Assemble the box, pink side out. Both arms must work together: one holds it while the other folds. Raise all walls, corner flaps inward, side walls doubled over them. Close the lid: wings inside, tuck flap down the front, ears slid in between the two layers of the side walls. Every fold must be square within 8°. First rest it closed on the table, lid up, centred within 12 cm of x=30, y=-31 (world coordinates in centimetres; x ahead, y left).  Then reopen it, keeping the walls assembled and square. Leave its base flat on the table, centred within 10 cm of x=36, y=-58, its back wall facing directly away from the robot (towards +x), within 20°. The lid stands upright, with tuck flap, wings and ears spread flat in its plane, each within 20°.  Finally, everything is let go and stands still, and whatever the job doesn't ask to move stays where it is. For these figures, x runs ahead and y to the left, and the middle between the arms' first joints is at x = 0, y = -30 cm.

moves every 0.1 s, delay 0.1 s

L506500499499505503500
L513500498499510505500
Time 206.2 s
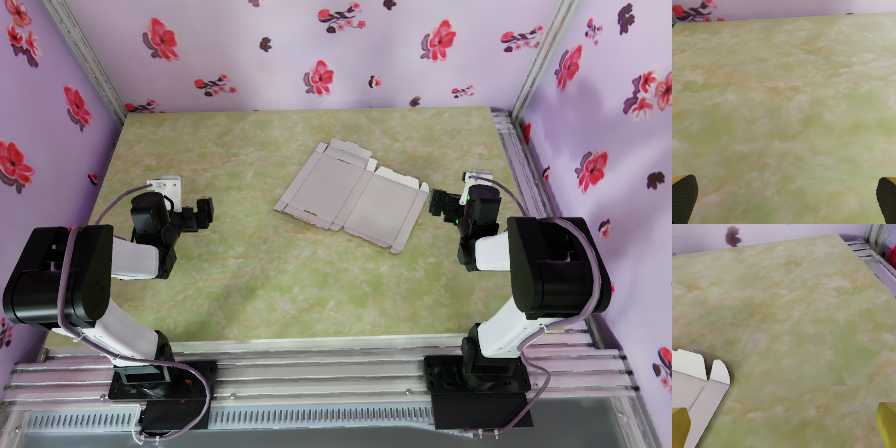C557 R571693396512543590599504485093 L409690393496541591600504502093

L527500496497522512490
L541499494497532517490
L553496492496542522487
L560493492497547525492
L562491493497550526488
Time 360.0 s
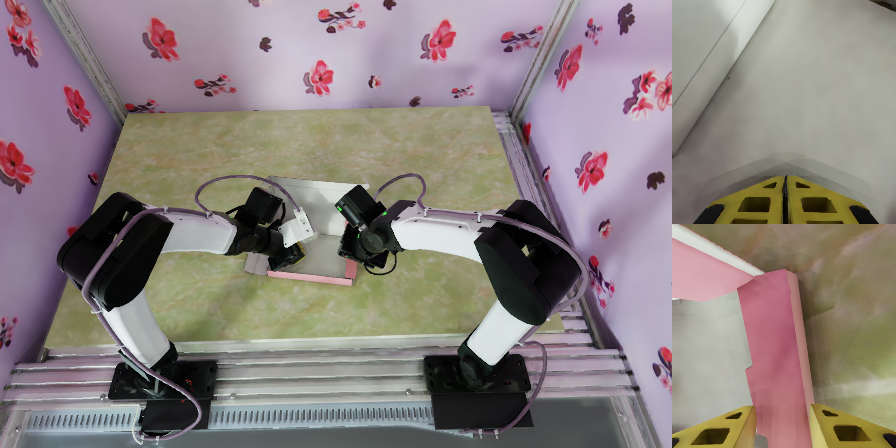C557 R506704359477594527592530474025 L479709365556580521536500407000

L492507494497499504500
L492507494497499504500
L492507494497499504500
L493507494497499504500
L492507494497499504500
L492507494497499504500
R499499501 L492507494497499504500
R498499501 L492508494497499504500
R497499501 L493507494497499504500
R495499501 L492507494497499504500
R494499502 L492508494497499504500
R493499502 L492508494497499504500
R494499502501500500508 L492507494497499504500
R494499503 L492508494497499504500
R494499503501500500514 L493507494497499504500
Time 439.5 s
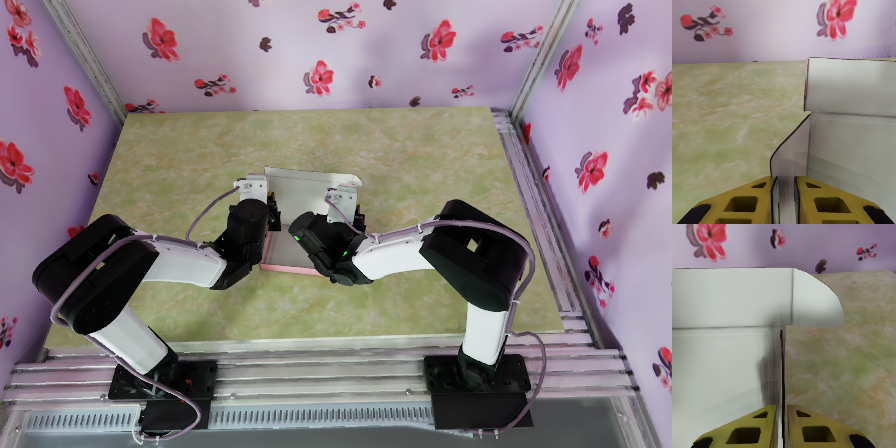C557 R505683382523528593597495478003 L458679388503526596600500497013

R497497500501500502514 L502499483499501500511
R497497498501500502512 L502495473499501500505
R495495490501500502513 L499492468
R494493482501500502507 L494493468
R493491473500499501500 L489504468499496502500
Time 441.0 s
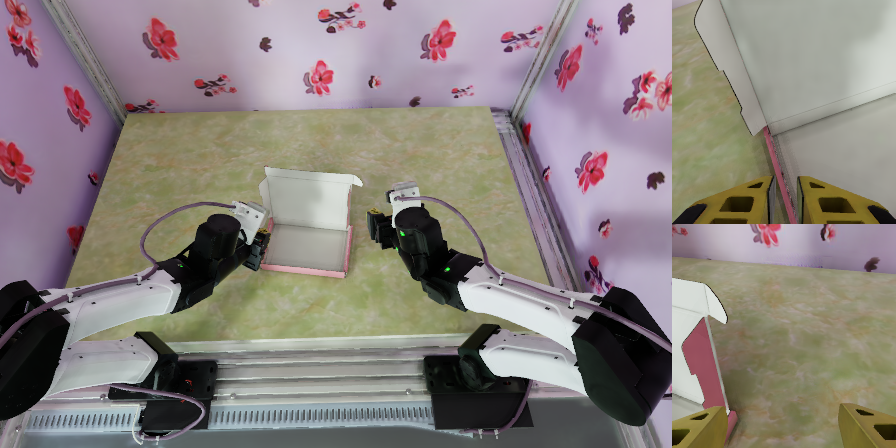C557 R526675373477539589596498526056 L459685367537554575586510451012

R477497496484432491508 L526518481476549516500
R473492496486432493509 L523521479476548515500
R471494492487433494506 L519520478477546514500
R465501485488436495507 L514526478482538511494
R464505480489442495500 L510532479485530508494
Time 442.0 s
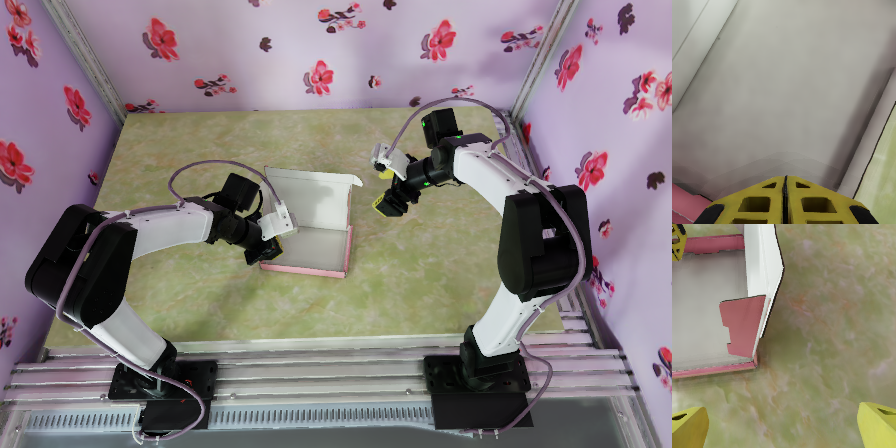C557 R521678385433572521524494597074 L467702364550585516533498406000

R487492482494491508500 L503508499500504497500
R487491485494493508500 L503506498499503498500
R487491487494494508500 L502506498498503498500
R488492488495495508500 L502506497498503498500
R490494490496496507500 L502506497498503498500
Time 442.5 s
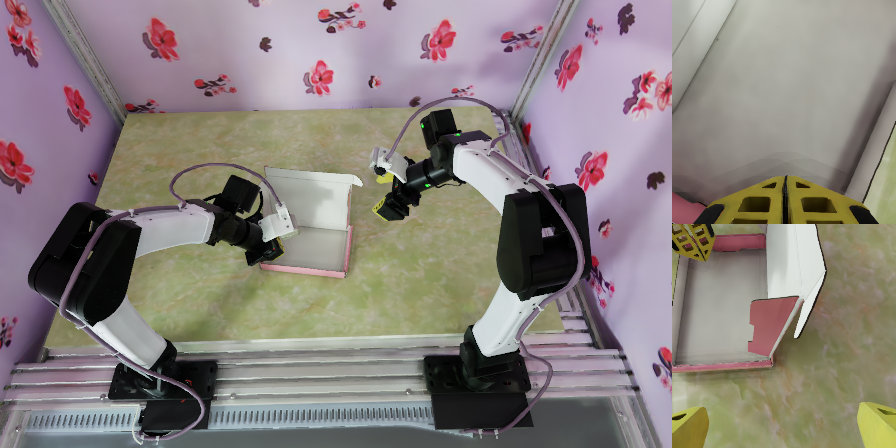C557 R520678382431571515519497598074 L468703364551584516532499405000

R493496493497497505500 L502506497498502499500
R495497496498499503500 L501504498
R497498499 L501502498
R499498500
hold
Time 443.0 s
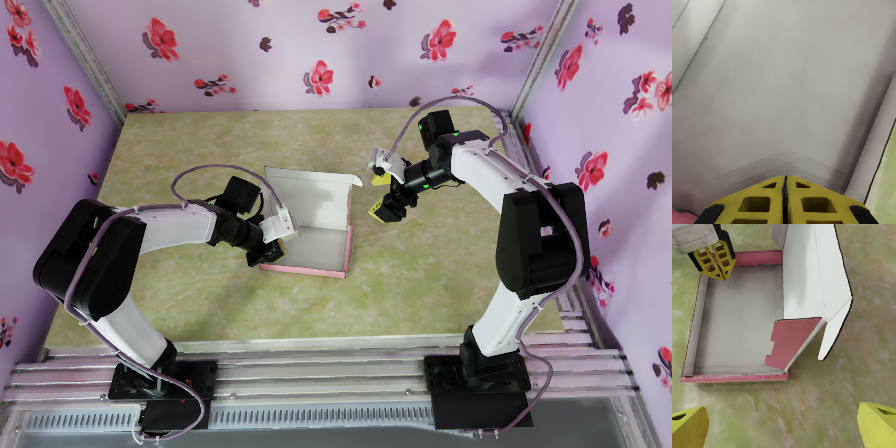C557 R517677380427568511515501599074 L468705364553584514530497405000

hold
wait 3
R496501502 L502502501
R490501502 L505503503
R478503503 L510506505
R468505507 L514507508
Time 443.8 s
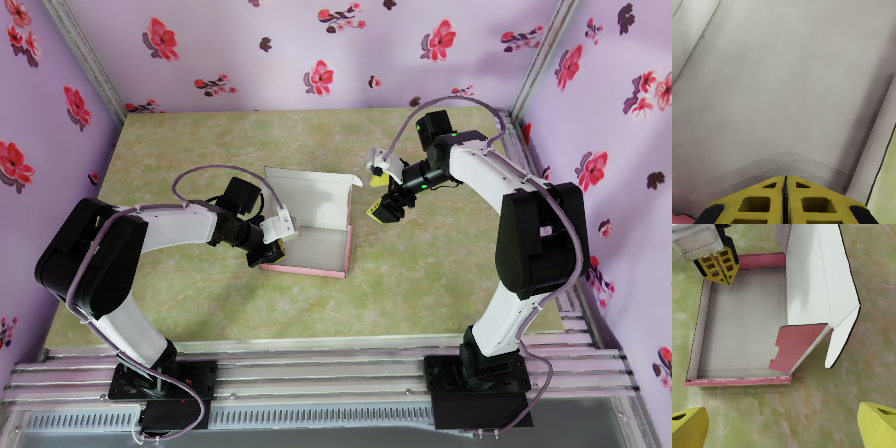C557 R515677379427568509515503599074 L468706364552584513529497405000

R465507511 L515506510
R467509516503502498500 L514503512503499499500
R478506518504504498500 L510502512503498499500
R486503518505504499500 L506504509
R492502511505503499500 L504505506
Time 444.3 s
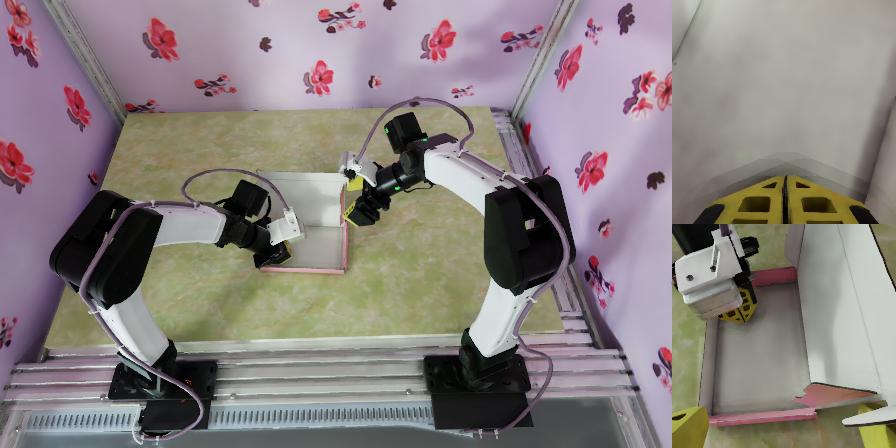C557 R503678378427568506513506599074 L472709365554583514528497404000

R495501507505502499500 L502506504
R495501499505502499500 L501506503499498502500
R496500493505502498500 L500506502499498503500
R497500486505502499500 L500506501499498503500
R499495484506502499500 L499506501499498503500
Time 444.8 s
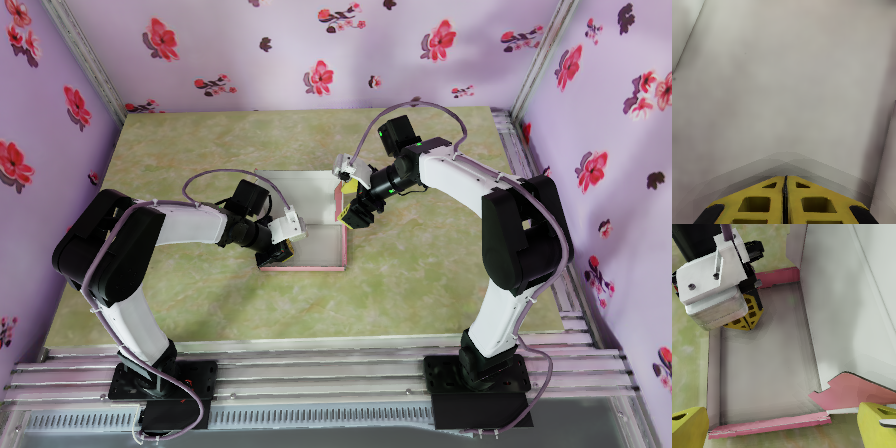C557 R500680376427568505513507599074 L473709366555582514528498404000

R500492487508503499500 L499506500498498503500
R500492490508503499500 L499506500498498503500
R501495494507503499500 L498506500499498503500
R503497499507503499500 L498506499499499503500
R507496508507503499500 L497506499499499503500
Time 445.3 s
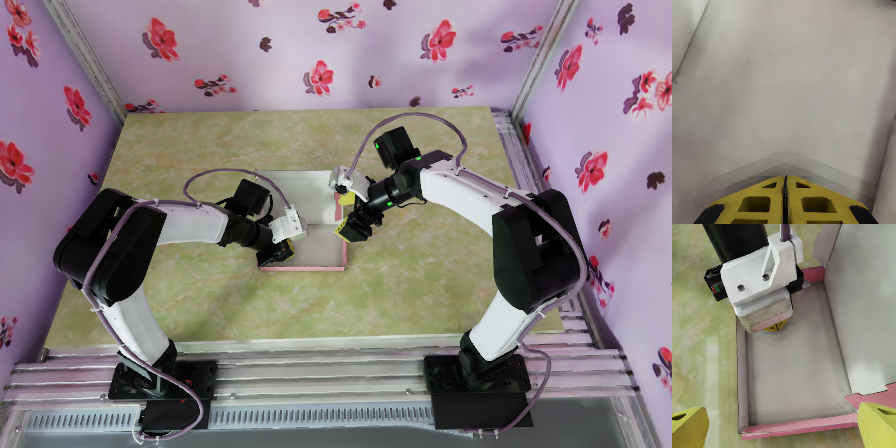C557 R499679368427568504513508599074 L473709366556582515529497404000

R509495513507503499500 L497506499499499504500
R518492517507502499500 L497506499499499503500
R526489520507502499500 L497506499499499503500
R535487517507502500500 L497506498499499503500
R538487508505501500500 L497506499499499503500
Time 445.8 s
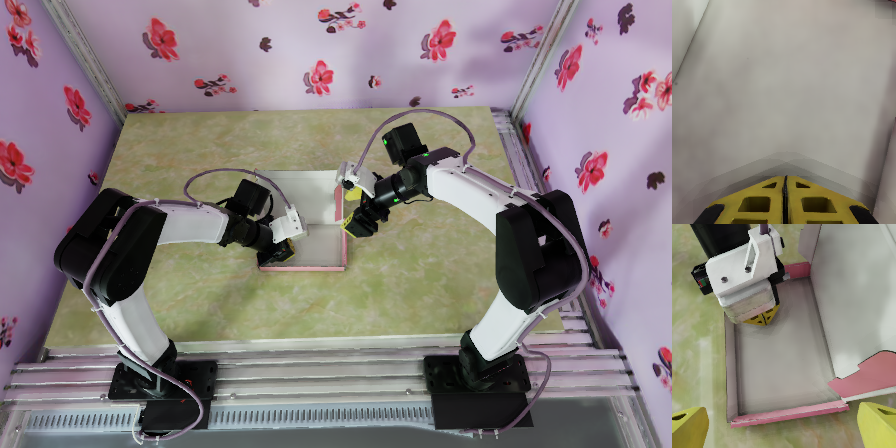C557 R504678372428568509516505599074 L473709367556582515529498404000

R532487498505504503495 L497506499499499503500
R526482494508508505495 L497506498499499503500
R515479491511516509485 L497506498499499503500
R506478495513523512488 L497506498499499503500
R501478503515529515483 L497506498499499503500
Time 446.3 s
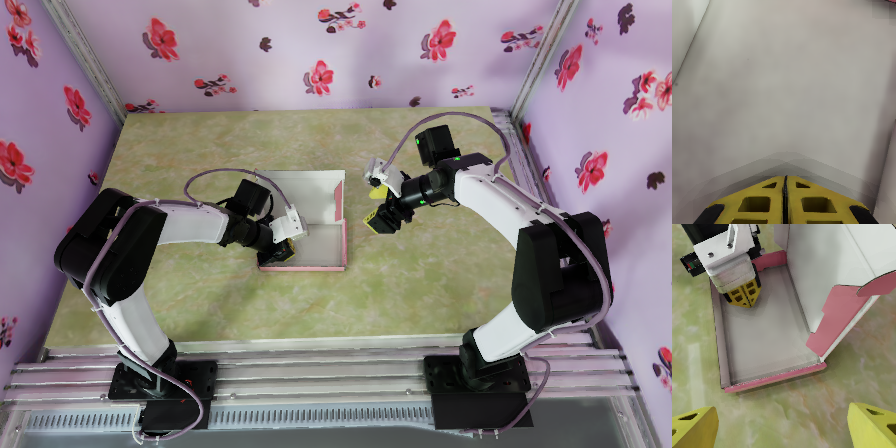C557 R515675369426564521530503595059 L473709367556582515529498404000

R501476512517533515488 L497506498499499503500
R501474516517534514485 L496506498499499503500
R503472520517534514491 L496506498499499503500
R505473523515529512493 L496506498499499503500
R508476522514524509500 L496506498499499503500
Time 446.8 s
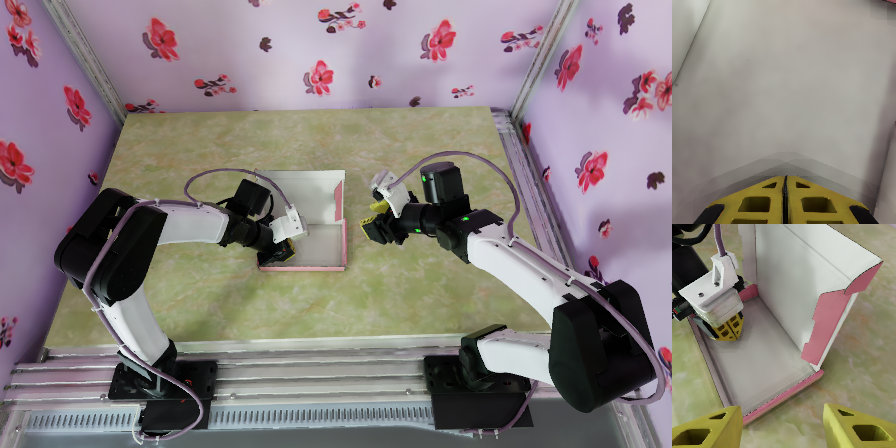C557 R513673366429553546555501583039 L473709367556582515529498404000

R509479521512517506500 L497506498498499503500
R509481517511513504500 L497506498498499503500
R508483514510509503500 L497505498499499503500
R507485511510508502500 L496505498499499503500
R506486510510507502500 L496506497499499503500
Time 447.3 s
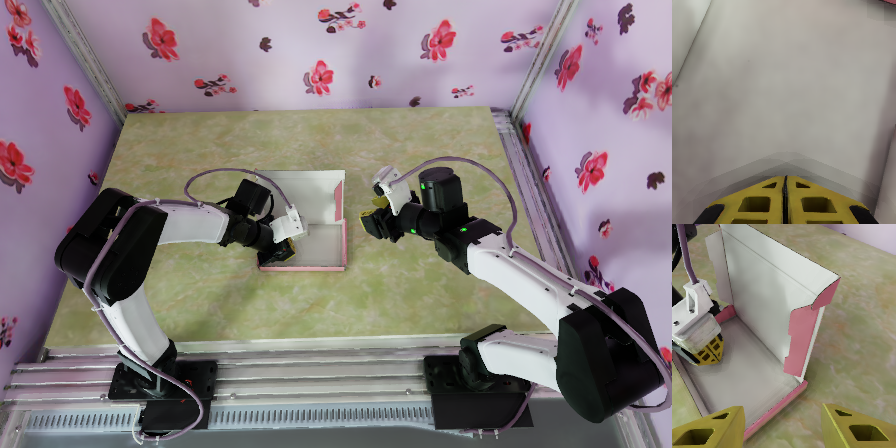C557 R513671369433548556565502576037 L474709367556582515529497404000

R506486510510506502500 L496506497499499503500
R505486509509505502500 L496506497498499503500
R503488507507503501500 L496506497499500503500
R502492505505502501500 L496506497499499503500
R501496503 L496506497498499503500
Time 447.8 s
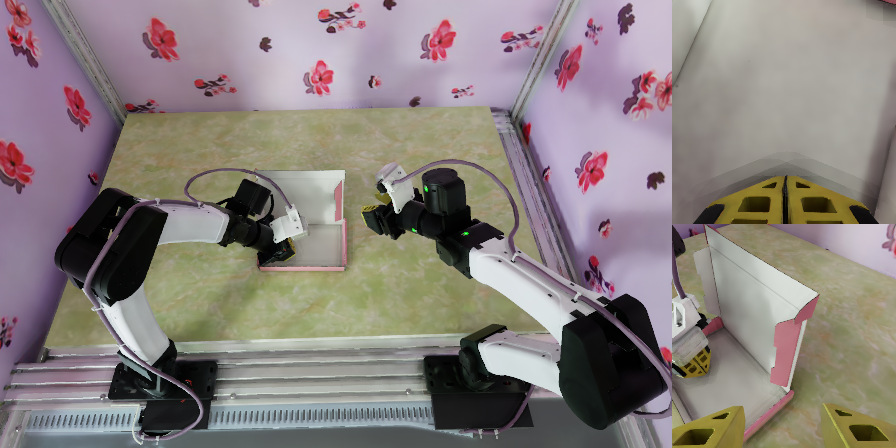C557 R515668371435543563569497573037 L474709367556582515529497404000

L496506497498499503500
L496506497499500503500
L496505497499500503500
R500502499 L496506497499499503500
R499502499 L496506497499499503500
R500502499 L496506497498500503500
L496506497499500503500
L496506497499500503500
L496502498499498503500
L496498498498497503500
R500501500499501500500 L496490499498495503500
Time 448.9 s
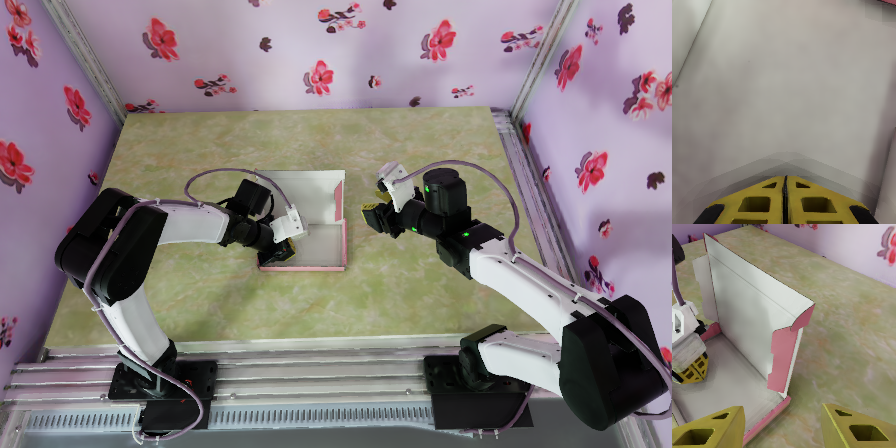C557 R515667372435541564569496572037 L474709367556582515530497405000

R499501500 L496481499499492503500
R497502502500507500500 L496475500500492503500
R494502503500511501500 L495469501500491502500
R491502505500517503500 L494466501502493500514
R493500510501523504500 L494463502504495498506
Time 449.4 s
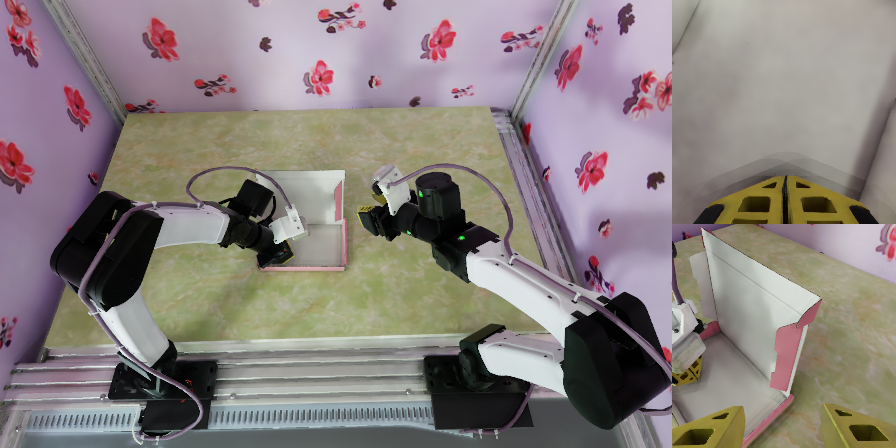C557 R512669371438543566572496570037 L472708365550585515537495407001

R495499515502528505506 L492461498504498498500
R497501518502530505506 L488463494504500498500
R499503519502532505506 L485469490503505500509
R499500519503533505500 L483474488502509501509
R498498519504532506505 L483483487500516503513
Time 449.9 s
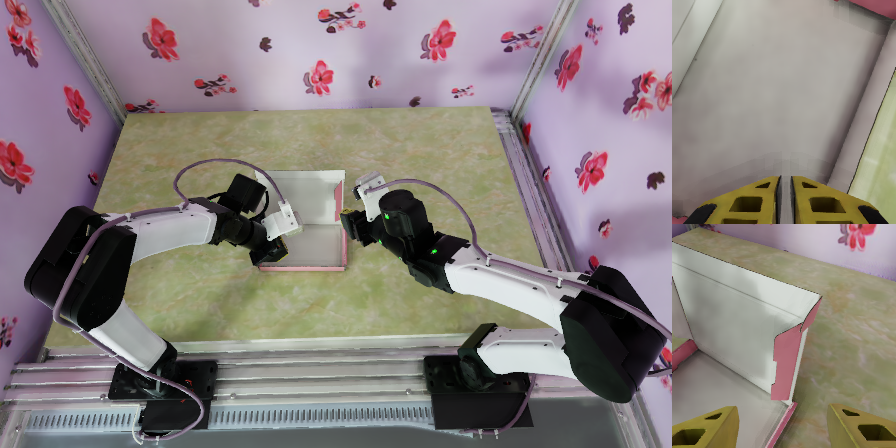C557 R507673372460542581589496546044 L468700362548586516537496407011

R496494520506532506500 L486486485499521504508
R495495520507530507505 L490485487500525503512
R493500518507529506500 L492488486499527503509
R493505516507527505500 L491492485498525503510
R493508514507526505500 L491493484497523503506
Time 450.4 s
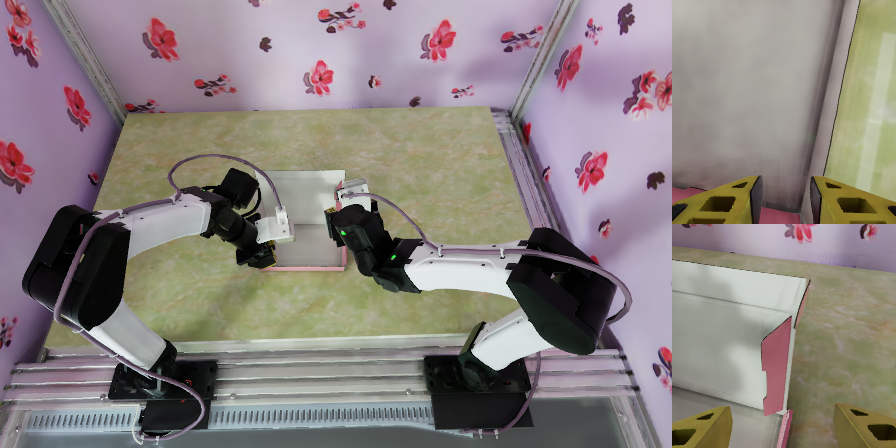C557 R502678376486539591598496517050 L463701358542591503513497401028

R495505512506522504500 L495490488498516500500
R496502510506519504500 L498488493499511498500
R499498508505513503500 L500487496499506497500
R501498505503509502500 L501487499499504496500
R501499503502506501500 L502487500500502496500
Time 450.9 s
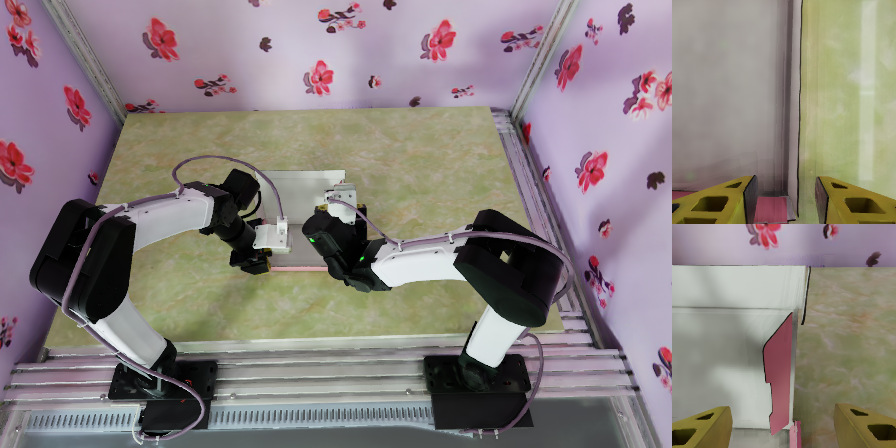C557 R500680378500534594600499500050 L461701355538592496501495400031

R500499503502504500500 L502487500500502496500
R498500503501503499500 L502488499500501496500
R498500503501503499500 L502490499500501497500
R498501502 L502492499
L502493500
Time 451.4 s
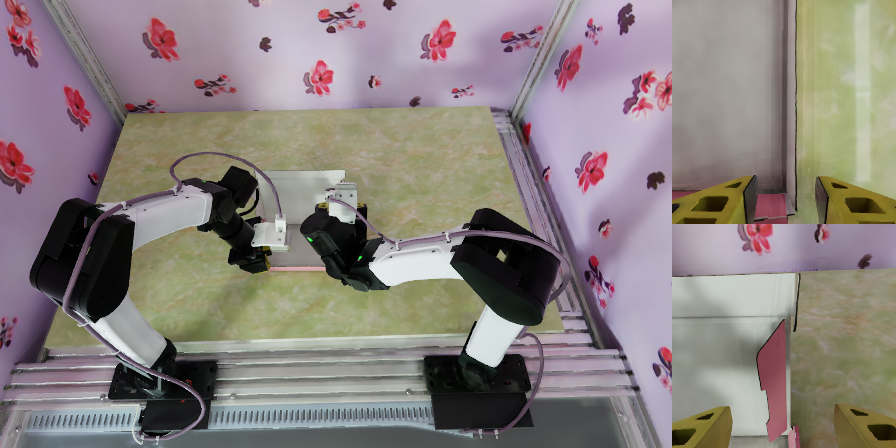C557 R500679379503533594600500497050 L461700355540591493499493400031

L501494501
L501496502
L500499501
L500500501
hold
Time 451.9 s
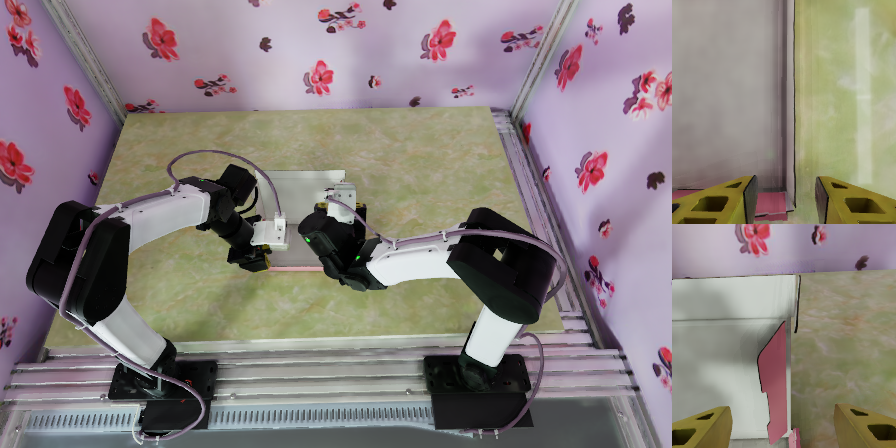C557 R500679379504532595600500496050 L461698355541591495499495400031

hold
R500502500499499499505 L501503500
R500502500499499499505 L502506500
R499502500 L505512500
R499503500 L508519500
R499503500 L509525500
R499503500 L510532497
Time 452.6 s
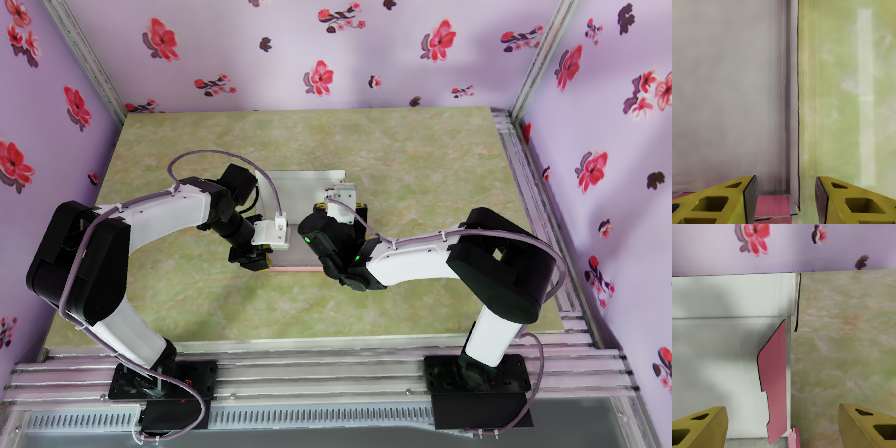C557 R500680379504532595600499496054 L463698356542591496498496400031

R498502500 L507533496497498501500
R498502500 L505530497498498501500
R499501501 L503523498499497501500
L502519498
R499501504 L501517496498498502493
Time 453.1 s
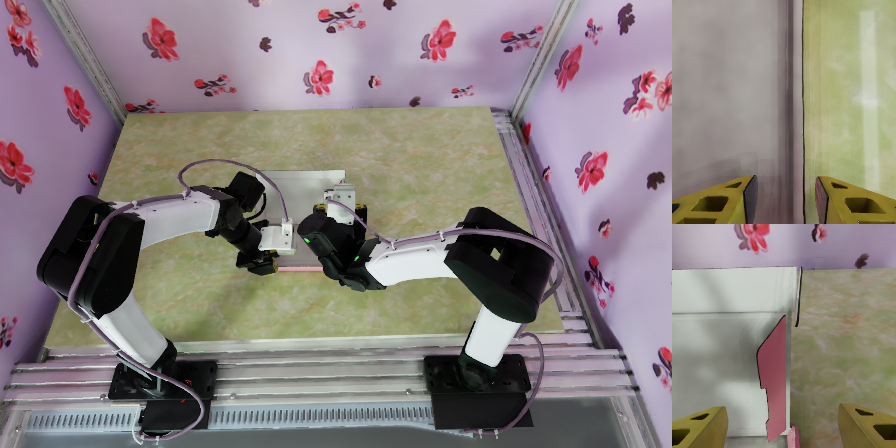C557 R500681379504533594600499496054 L465703356543590496498497400031

R499501508 L500516496497499502493
R499502514 L499516495497499502482
R498501519 L499516495497499503486
R499500523 L499514495497499502488
R498498523502498502500 L499509497499499502494
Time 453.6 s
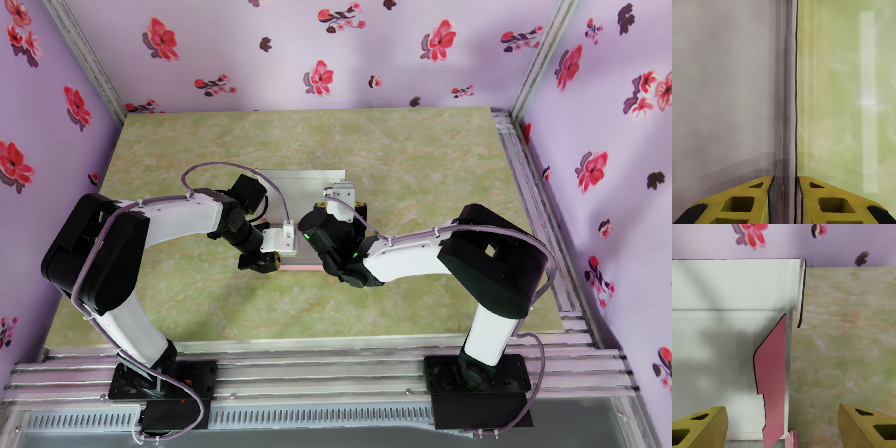C557 R500682382506534594600497495054 L466706355542591495499495400010

R496497520502497503500 L498504500500499501492
R495496516502497503500 L498501501
R494494511502497503500 L498501500
R494494508502498503500 L498501500
R496494506502498503500 L498501500
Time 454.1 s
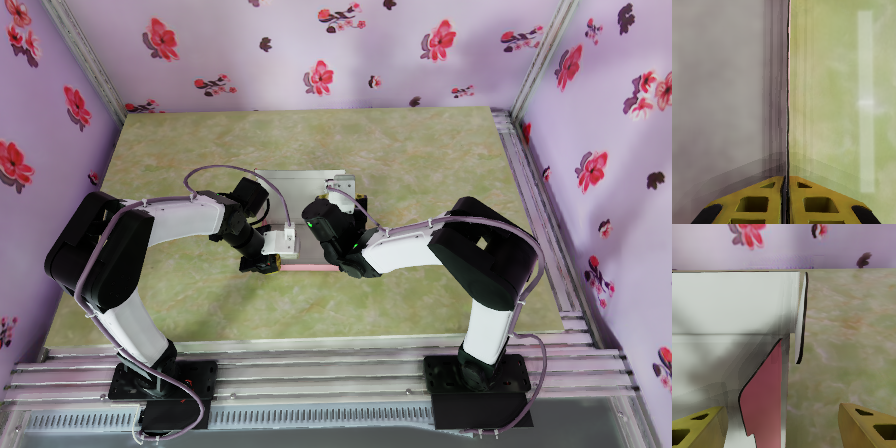C557 R501683387506534594600496495054 L466707355542591495500494400001

R498495505502498503500 L498501500
R500496505502498503495 L498501500
R501496505502498503495 L498501500
R503497504501498503492 L498501500
R504497503501498502494 L498501500
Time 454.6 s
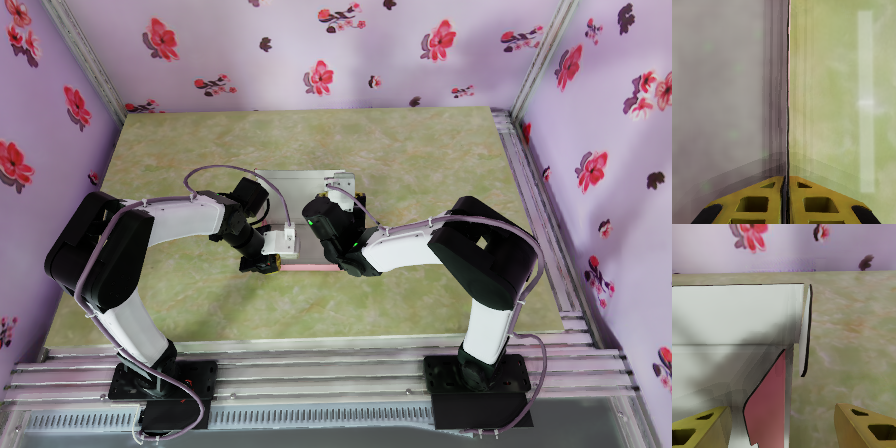C557 R500683388505534594600497496049 L466707355542591495500494400001

R504498502501499502493 L498501500
R504498501501499502495
R504497500501500502491
R504497500501500502493
R505497499501501502491
